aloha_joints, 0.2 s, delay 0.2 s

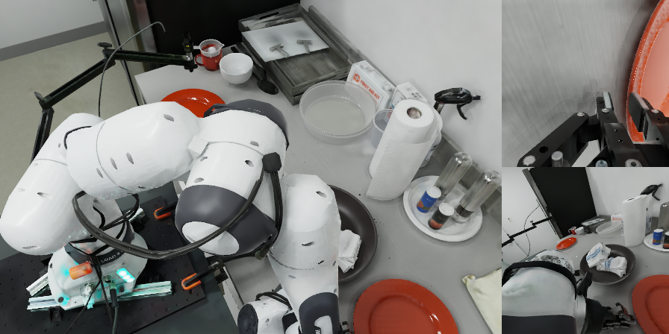R joints -40 52 -6 -120 150 141 -81, 414 -372 29, 66 -25 -71, 67 -24 70, 20. Camera 105 -470 1064, 27 52 -81, 89 -46 0
[-0.702, 0.906, -0.100, -2.092, 2.618, 2.454, -1.416, 0.24]

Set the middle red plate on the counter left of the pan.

[-0.710, 0.882, -0.102, -2.128, 2.614, 2.417, -1.421, 0.24]
